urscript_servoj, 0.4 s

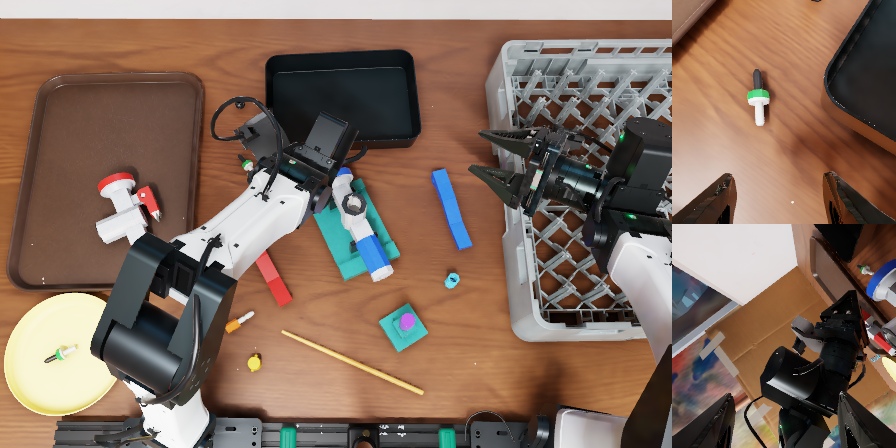R joints -8 86 47 8 -68 96, 369 -151 226, 46 87 -19, -58 13 -81, 48. L joints -28 108 70 -31 -33 -59, 408 144 88, 52 36 -77, 60 -80 3, 40. Camera 29 38 898, 34 1 -94, 1 -100 0
servoj([-0.1450, 1.5052, 0.8217, 0.1449, -1.1889, 1.6829]) # right
rq_move(121) # right
servoj([-0.4953, 1.8936, 1.2212, -0.5480, -0.5825, -1.0285]) # left
rq_move(142) # left

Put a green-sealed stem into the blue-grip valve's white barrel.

rq_move(120) # right
servoj([-0.4622, 1.9662, 1.2182, -0.5068, -0.6156, -1.0719]) # left
rq_move(141) # left
